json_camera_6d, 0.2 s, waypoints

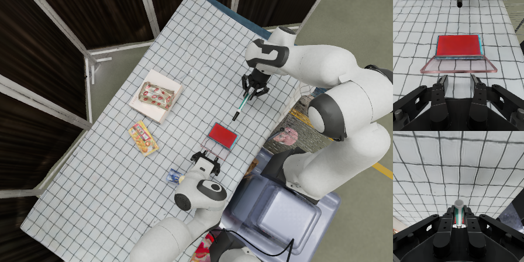R 231 -157 1240, -29 63 72, 85 52 -10, 15. L 63 112 1238, 34 -41 85, 85 51 -10, 42. Camera 1283, -1 -17 -99
{"right": {"position": [0.231, -0.157, 1.240], "rotation": [0.440, -0.584, 0.682, 0.849, 0.517, -0.105], "gripper": 0.015}, "left": {"position": [0.063, 0.112, 1.238], "rotation": [0.395, -0.756, -0.522, 0.853, 0.513, -0.097], "gripper": 0.042}}

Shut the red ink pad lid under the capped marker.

{"right": {"position": [0.230, -0.158, 1.239], "rotation": [0.441, -0.586, 0.680, 0.849, 0.517, -0.106], "gripper": 0.000}, "left": {"position": [0.062, 0.110, 1.238], "rotation": [0.395, -0.752, -0.528, 0.851, 0.516, -0.098], "gripper": 0.042}}
